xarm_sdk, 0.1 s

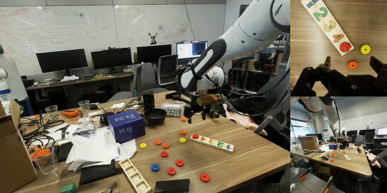R 704 -34 120, 1 1 -100, -5 100 1, 83. Camera 90 385 538, 92 -21 -33, -25 -96 -9
arm.set_servo_cartesian([704.0, -33.7, 119.6, 179.6, 0.6, -177.2])
arm.set_gripper_position(849)

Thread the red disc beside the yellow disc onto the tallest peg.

arm.set_servo_cartesian([696.0, -33.4, 124.4, 179.8, -0.1, -177.3])
arm.set_gripper_position(850)
